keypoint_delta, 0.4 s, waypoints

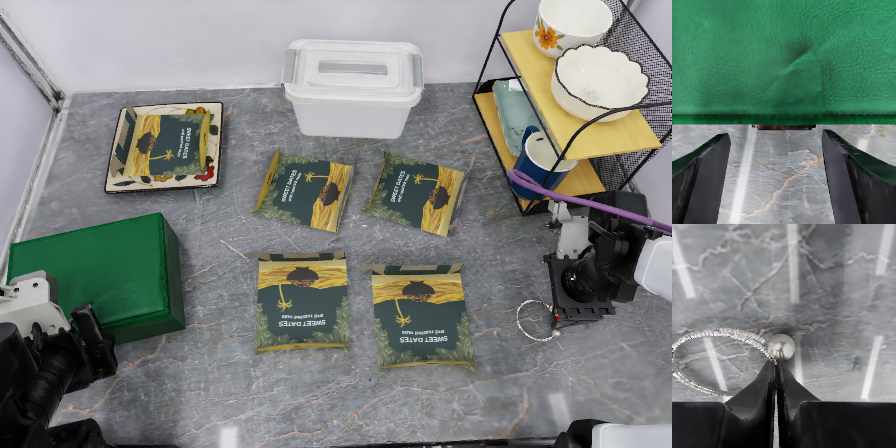R 343 692 218, 0 99 17, 100 0 0, 3. L -357 632 161, -22 63 74, 96 1 28, 58. Camera 707, 0 87 49, 100 1 0

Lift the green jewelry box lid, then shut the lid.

R502500501501500498491500498 L500499503502497500510498506
